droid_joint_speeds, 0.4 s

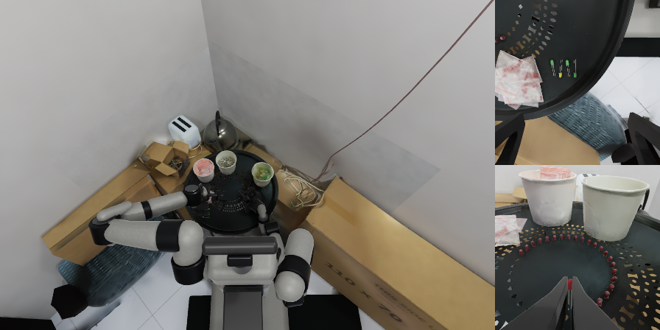R joints 36 10 -14 -118 -16 1 -33, 416 29 41, 70 69 -19, 71 -71 2, 4. L joints -54 73 -75 -142 -7 59 -57, 299 186 164, 0 1 -100, -100 -2 0, 89. Camera -172 -37 1305, 51 3 -86, 1 -100 -2

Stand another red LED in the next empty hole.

[0.02, 0.01, 0.01, 0.05, 0.00, -0.08, 0.01, 0.97, 0.00, 0.00, 0.00, 0.00, 0.00, 0.00, 0.00, 0.01]
